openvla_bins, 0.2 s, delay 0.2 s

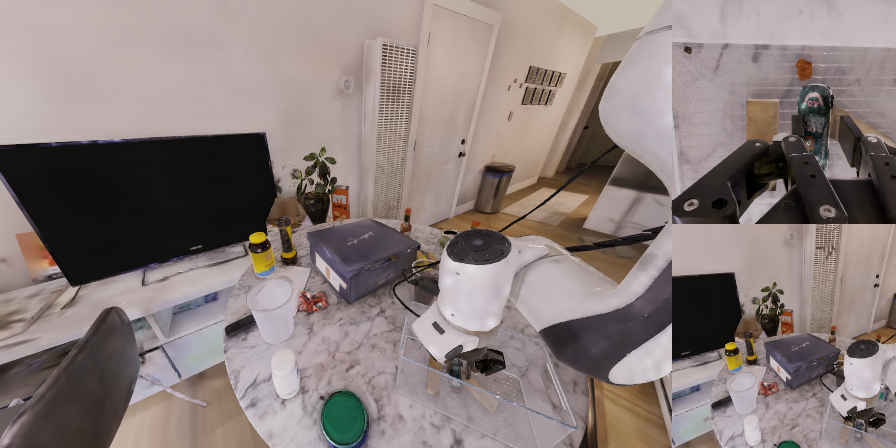R 261 310 449, 22 83 52, 89 4 -46, 32. Camera 527, -3 -90 -44

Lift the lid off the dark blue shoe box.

127 106 117 128 128 128 116
